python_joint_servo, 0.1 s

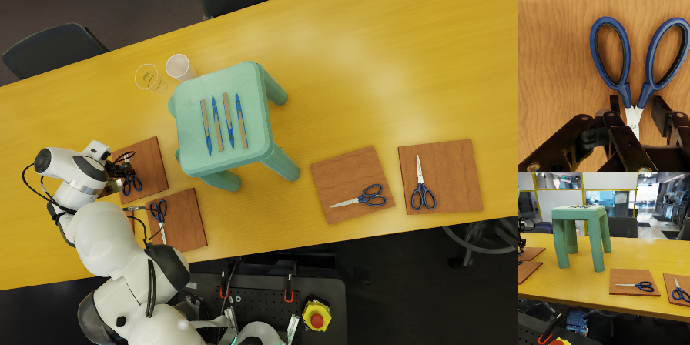R joints 26 63 29 -65 -31 121 39, 552 532 26, 0 0 -100, -31 95 0, 32. Camera 452 -196 965, 11 22 -97, 3 -98 -22
arm.servo_j([0.453, 1.100, 0.507, -1.126, -0.546, 2.112, 0.673])
arm.gripper.move(0.032)

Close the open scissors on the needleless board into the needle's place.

arm.servo_j([0.452, 1.100, 0.505, -1.131, -0.546, 2.117, 0.685])
arm.gripper.move(0.000)
